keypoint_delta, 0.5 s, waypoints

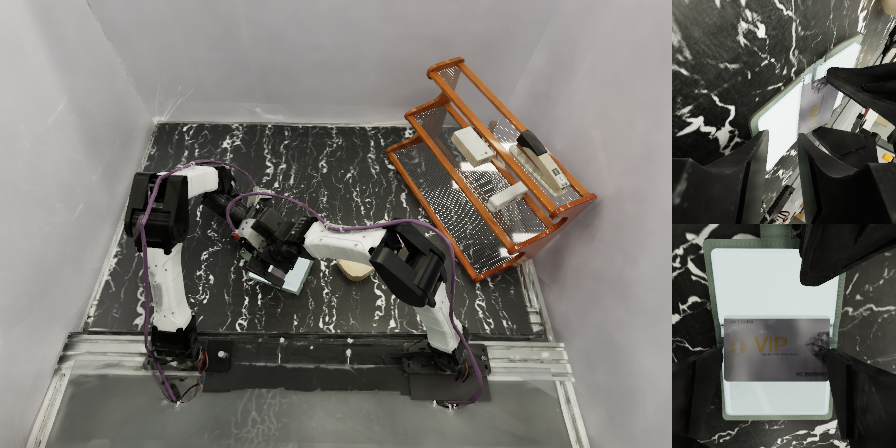R -142 902 406, -46 87 19, 36 -2 93, 85. L -196 908 461, 72 63 -29, 60 -77 -21, 22. Camera 931, 1 86 51, 100 -1 0

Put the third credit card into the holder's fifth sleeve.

R497502501501499504498499496 L500501501495505501501498500
